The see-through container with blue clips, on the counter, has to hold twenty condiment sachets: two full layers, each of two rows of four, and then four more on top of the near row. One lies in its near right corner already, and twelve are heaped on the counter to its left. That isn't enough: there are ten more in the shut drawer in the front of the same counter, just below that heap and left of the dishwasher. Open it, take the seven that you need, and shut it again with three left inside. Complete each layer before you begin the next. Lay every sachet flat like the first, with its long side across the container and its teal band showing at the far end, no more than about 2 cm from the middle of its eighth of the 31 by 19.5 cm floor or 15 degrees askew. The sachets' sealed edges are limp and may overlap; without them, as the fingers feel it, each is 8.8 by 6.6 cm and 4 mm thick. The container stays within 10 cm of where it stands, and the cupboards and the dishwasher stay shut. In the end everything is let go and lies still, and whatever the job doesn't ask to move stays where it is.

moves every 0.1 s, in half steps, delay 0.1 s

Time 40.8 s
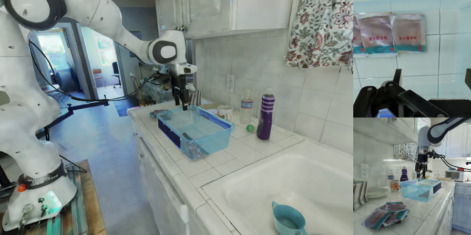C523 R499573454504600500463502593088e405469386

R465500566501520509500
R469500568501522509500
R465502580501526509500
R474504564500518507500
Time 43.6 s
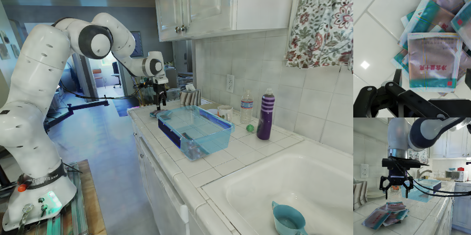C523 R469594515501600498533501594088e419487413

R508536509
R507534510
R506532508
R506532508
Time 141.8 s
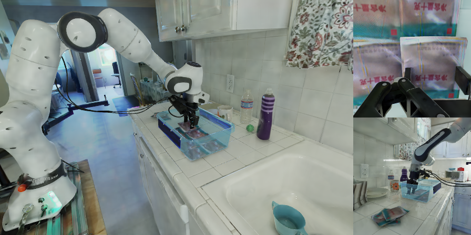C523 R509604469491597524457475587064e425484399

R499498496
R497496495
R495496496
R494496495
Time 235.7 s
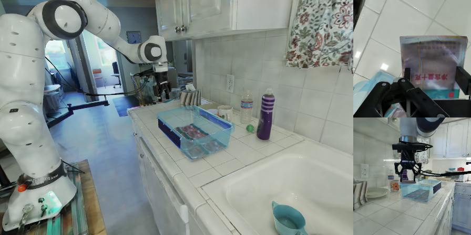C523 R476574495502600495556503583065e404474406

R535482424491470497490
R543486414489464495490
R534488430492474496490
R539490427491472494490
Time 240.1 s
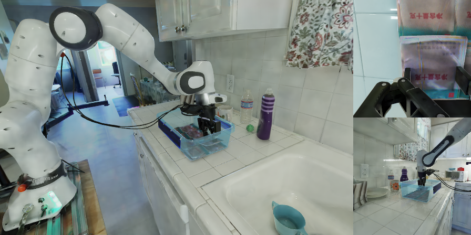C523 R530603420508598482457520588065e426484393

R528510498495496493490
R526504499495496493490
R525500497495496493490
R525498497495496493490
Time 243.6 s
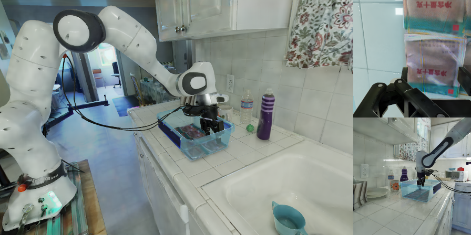C523 R534602420512597479456524587071e426485394

R451364517
R439352518
R419370537502500499516
R406394558503500501516
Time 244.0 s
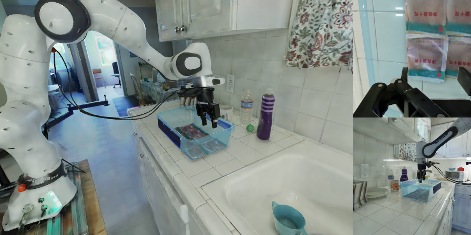C523 R529583423512597480456523587073e418477392

R406440572504500499514
R414474576
R424498572506504498500
R446508552504504499500
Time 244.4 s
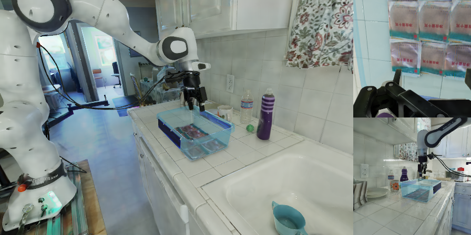C523 R516571434512598482455522586088e407471391

R452508553506504498500
R453506559508504497500
R447504571509504496500
R459504560508504494500
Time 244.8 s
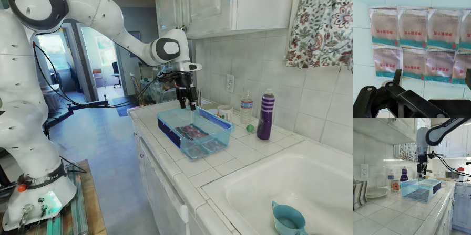C523 R507572442511598483454520587088e403469392

R457502564508504494500
R455502565508506494500
R449504574509506496500
R460504562509504496500
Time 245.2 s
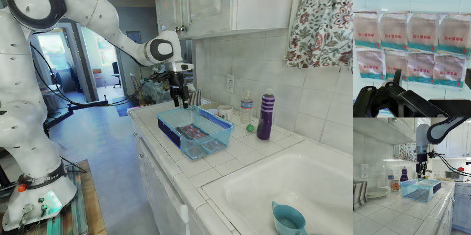C523 R499572451511598485454518587088e400469393

R460502564509504496500
R456502567509504496500
R450502576509504496500
R460502564509504496500
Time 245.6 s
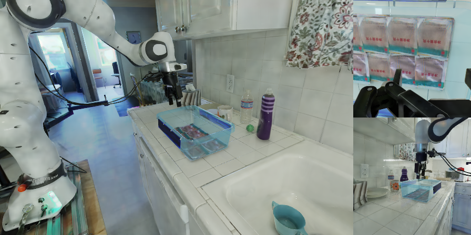C523 R492572460511599488454516587088e398468394

R458502566509504496500
R457502568509506496500
R450504576511506495500
R461504563509504496500
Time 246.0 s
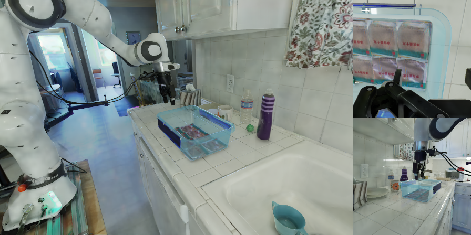C523 R484573470512599490454514588088e397468395

R457504564509504496500
R453504566509504496500
R447504575511506495500
R457504564509506496500
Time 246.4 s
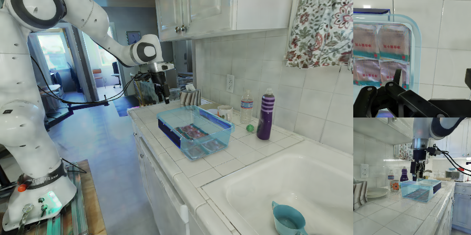C523 R476573479513599493454512588088e395468397

R452508560510504498500
R449510560510504498500
R441514565510504498500
R451512556510506498500
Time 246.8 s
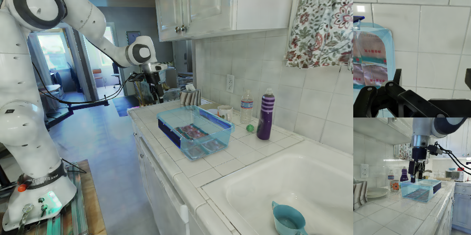C523 R468574487513599495454510588088e394468398

R445514555510506498500
R442518553510506498500
R431520555510504498500
R444516546508504497500
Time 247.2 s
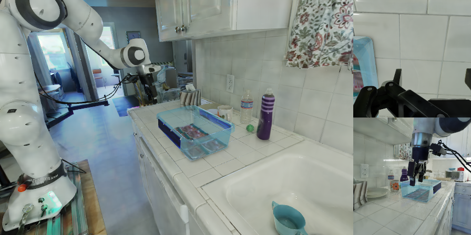C523 R458576494513599498455508589088e392468399

R441518541509504496500
R438522540509504496500
R431526541509504496500
R444520531509504496500
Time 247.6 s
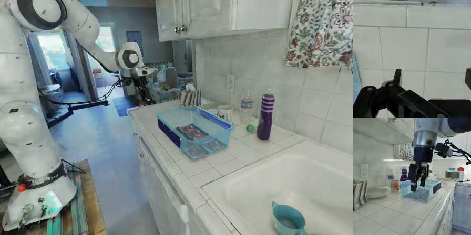C523 R448580500513599501455505589088e390468400

R441520531509504496500
R438522530511504495500
R430526532510504493500
R442520525508504494500
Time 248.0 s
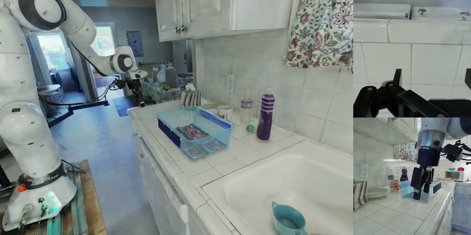C523 R437584504513599504455502589088e389468401

R441520527508502494500
R440520529510502493500
R431524533510502493500
R443520527508502494500
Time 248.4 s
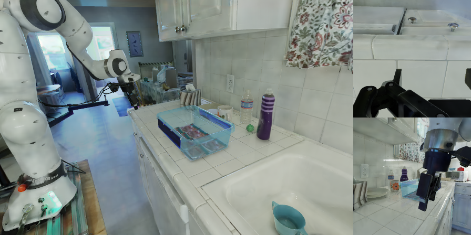C523 R426587507513599506455501589088e387467402

R440524529508502494500
R438530533509504496500
R430536539511504495500
R442534535509502496500
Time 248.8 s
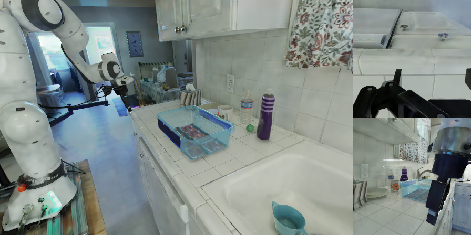C523 R416591510515599508456499590088e385468403

R447546539511502495480
R451558541513502494480
R457560540511502495482
R461570539513502494492
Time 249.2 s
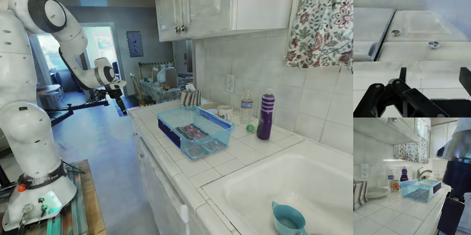C523 R407596513518598511455498589071e386469407

R470576540514504493500
R480580538516504489500
R486582536515504487500
R491582536515504487500
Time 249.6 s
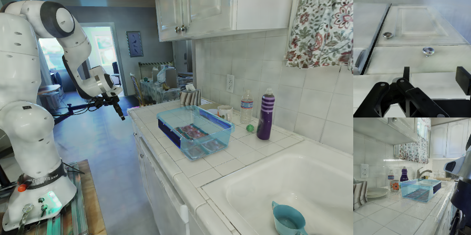C523 R403606515523596516456496590067e387472413

R493580536515502487500
R500578542517502486500
R504580544518502487500
R507584546516502489500
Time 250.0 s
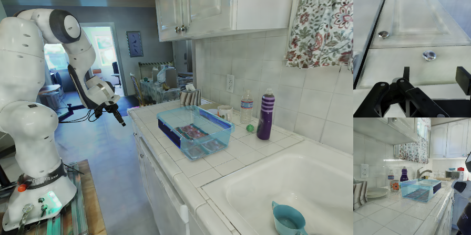C523 R402617516531592521456494590067e388477421

R510588546515502490500
R515596550512500492500
R518596551509500496500
R520590550508498497500
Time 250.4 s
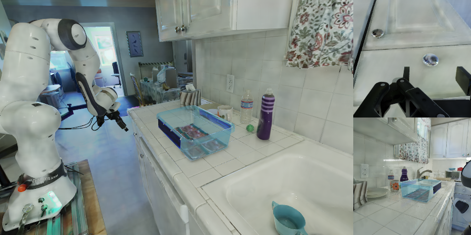C523 R404627519538589526457492590067e388483429

R516576545507498500500
R514564541506498501500e514558549
R512554538506498501500
R511546536
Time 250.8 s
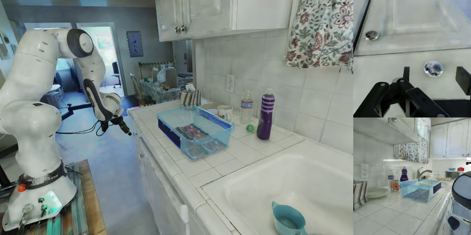C523 R408636522539588526457492590067e389490436

R510542532
R509540528
R509538523
R508538522
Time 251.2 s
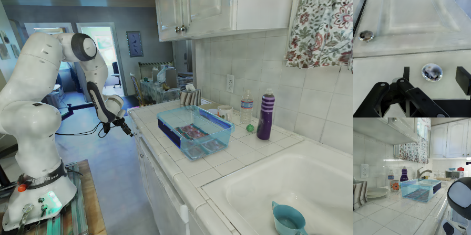C523 R409640524539588527458491590067e390494438

R508536522
R505534521
R504530519
R500526517
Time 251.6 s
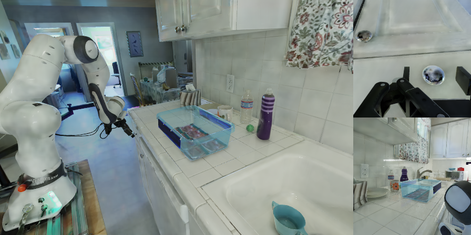C523 R411642525540588527458492590067e391496440

R499522516
R497520514
R497518514
R498518511
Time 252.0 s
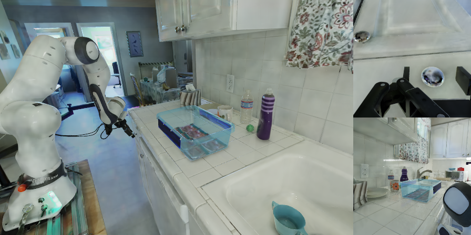C523 R411643526539588528457491590067e391497441

R498514508
R499506506
R498500504
R498496501
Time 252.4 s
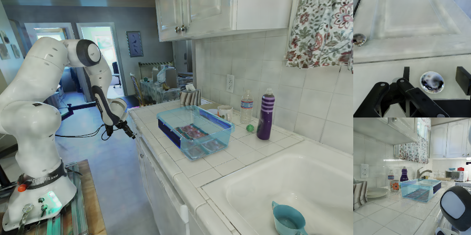C523 R411646527538588528457490590067e392499442

R497494499
R499496498
R501496497
R502496496
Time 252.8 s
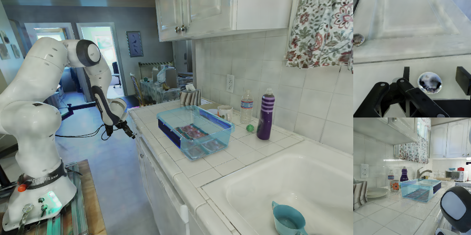C523 R410646528538588529457489589067e391499442

R502496496
R501496497
R501496497
R501496497
R513498501
R525498505
R523498506500498500460
R516500506500498500460
R508502504498498501460
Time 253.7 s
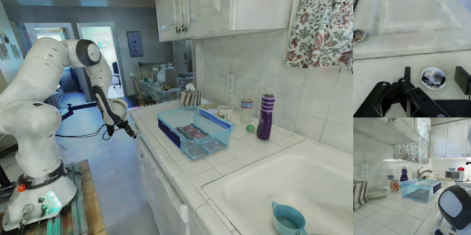C523 R413645528539588529457489590060e392499442

R502504503498498501465
R502504503498496501474
R503504501498498501483
R505504497498498501485
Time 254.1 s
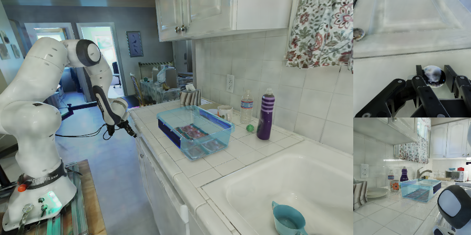C523 R413645528539587529457489590035e392499442

R505504497498498501485
R505504497498498501485
R503504498
R505504497
R503504498
R503504498
R498504494
R494504492
R480504485
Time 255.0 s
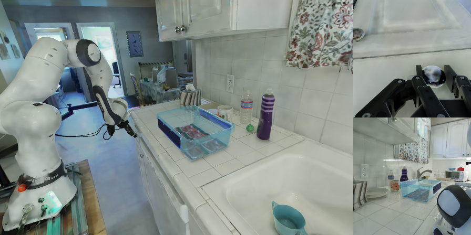C523 R413645528538588529457489590035e392499442

R464504476
R439504464495498503490
R414504453495498506490
R390504440492498510490
R376504433490498514490
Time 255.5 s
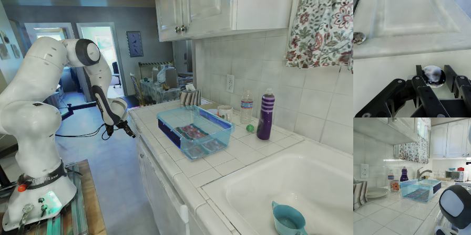C523 R410645527537588529457489589035e391498442

R394504442492498513490
R391504441490498514490
R390504440491500516490
R409504449492500513490
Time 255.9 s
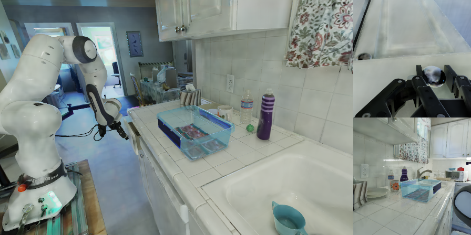C523 R399645521532591527456489589035e389495440

R402504446490500514490
R394504442490500517490
R411504449492500513490
R401504445490500514490
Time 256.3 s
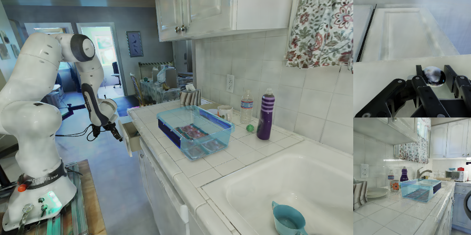C523 R389645517527593525455489589035e387493439

R394504442490500514490
R410502448492500513490
R401502445490500514490e490486490
R396502441490500517490
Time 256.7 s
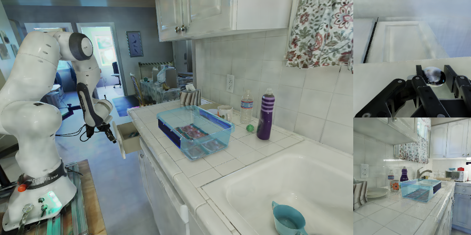C523 R380645512522595523455489589035e386492438

R411502449490502514490
R408502447494502509490
R406502446495502503490
R400502443499504498490
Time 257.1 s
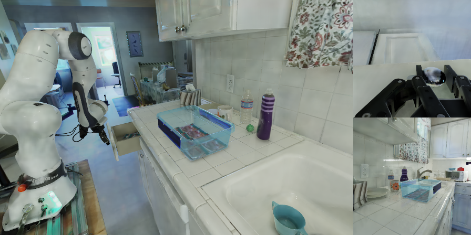C523 R370645507517596521455489589035e385490437

R396502441501504494490
R414502450501504494490
R422502454501504494490
R437502461501504494490
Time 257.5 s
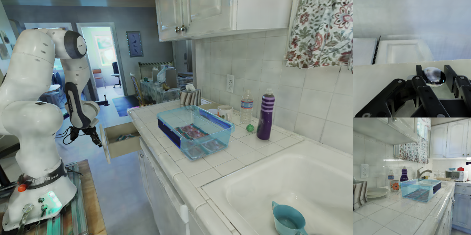C523 R359645502518596521455489589035e380489436

R454502469501504494490
R458502471499504496490
R461502471499504496490
R461502471
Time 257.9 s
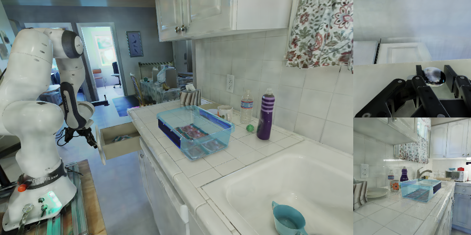C523 R353645499518596521455489589035e377488436

R461502471
R463502472
R463502472
R465502473
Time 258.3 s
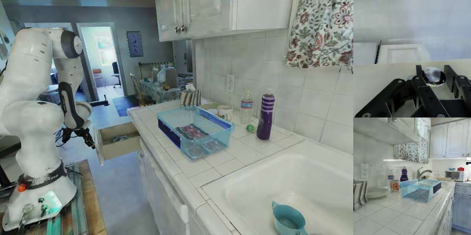C523 R351645498518596521455489589035e376488436

R463502472
R467502474
R472502478e472496495
R476502480e475496495
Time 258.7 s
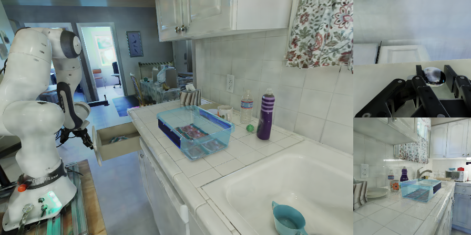C523 R349645497518596521455489589035e375488436

R479502480
R480502482
R480502482
R483502483
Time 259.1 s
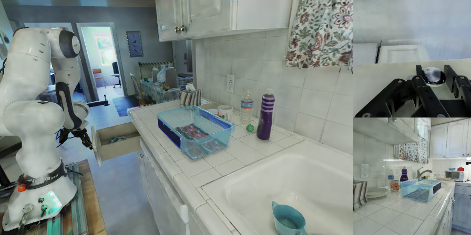C523 R348645496519596522455489588035e373488436

R490502485
R498502490
R505502494
R512502496
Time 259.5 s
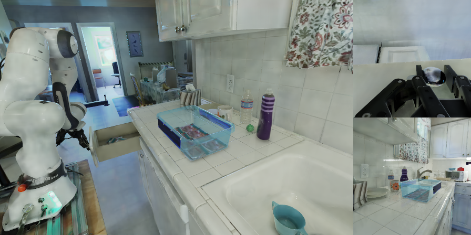C523 R344645495520596521455489589035e371488436

R512502496
R512502496
R512502496
R512502496
R512502496
R512502496
R512502496
R507500495500502500535
R499498496500500500535
R499498496500500500534
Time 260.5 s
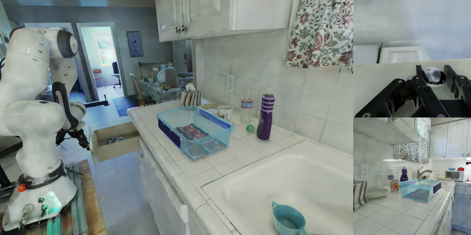C523 R344645494520596521456490589040e371488436

R497496502501496502526
R497482502501494504517
R501468502500492510508
R504452492498490518500
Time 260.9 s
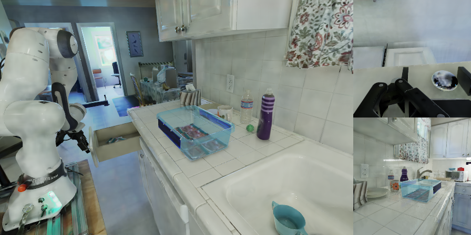C523 R345647491520596518457492590070e371487435

R510436483497486524500
R510424469494486523500
R510418454490486521500
R503414444488484518500
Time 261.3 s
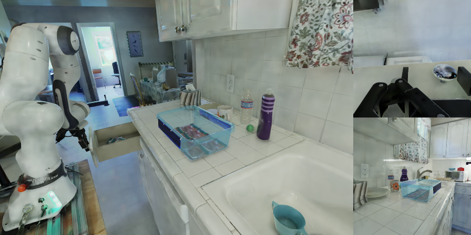C523 R346642489510598515458491590070e376484431

R497412446490484517500
R496406469492484513500
R501402487494484509500
R516402509498486501500
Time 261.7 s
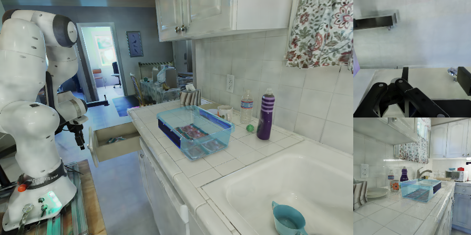C523 R345632479500600504457496590070e381476421

R525404526499486496500
R549420549504476495518
R564434568508466494518
R577456580512458496515
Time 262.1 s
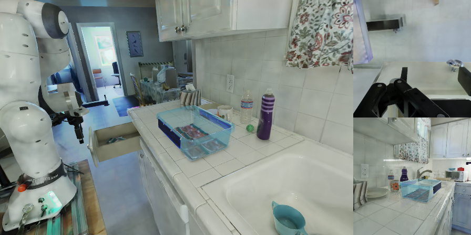C523 R349622478499600499453500588077e382470411

R581470590512454499506
R571478589512456499500
R571488592513454501500
R572500594513452501500
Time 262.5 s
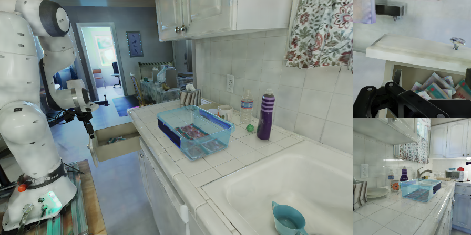C523 R361620484500600502439499579088e385470409

R570506590511454502500
R571516589511454502500
R574526590514452503500e572546545
R571528585514454503500
